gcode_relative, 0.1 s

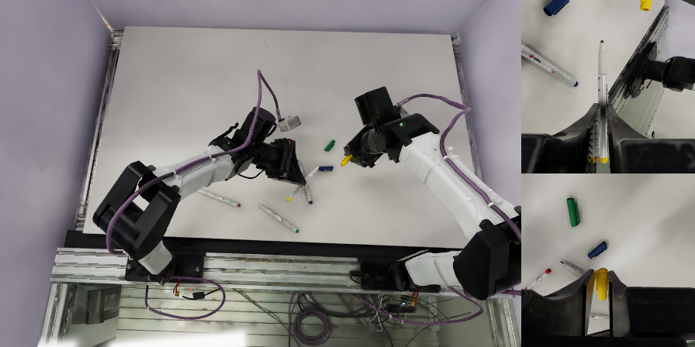R 300 -174 111, 32 -4 -95, -65 -74 -19, 13. L 231 -41 100, -3 -85 -52, -26 -49 83, 9. Camera 3 47 880, 29 2 -96, 4 -100 -1

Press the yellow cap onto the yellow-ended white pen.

T1 G91 G1 X-1.7 Y-1.4 Z0.6 A0.3 B0.0 C-0.9 S0.0
T2 G91 G1 X-2.1 Y-3.7 Z-0.1 A-0.6 B-0.1 C-1.0 S0.0
